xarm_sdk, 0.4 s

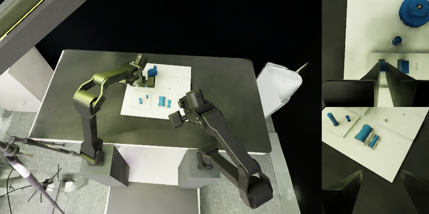R 199 -151 117, 52 26 -82, 45 -89 0, 60. L 410 85 37, 41 -1 -91, -6 -100 -2, 5. Camera -190 -45 887, 47 0 -88, 3 -100 1
right.set_servo_cartesian([199.0, -150.8, 117.1, -179.9, -35.2, 26.4])
right.set_gripper_position(594)
left.set_servo_cartesian([410.4, 85.0, 37.2, -178.6, -24.3, -4.1])
left.set_gripper_position(54)

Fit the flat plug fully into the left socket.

right.set_servo_cartesian([199.1, -150.8, 117.2, -179.9, -35.2, 26.5])
right.set_gripper_position(590)
left.set_servo_cartesian([411.4, 85.8, 31.7, -180.2, -22.9, -3.5])
left.set_gripper_position(0)
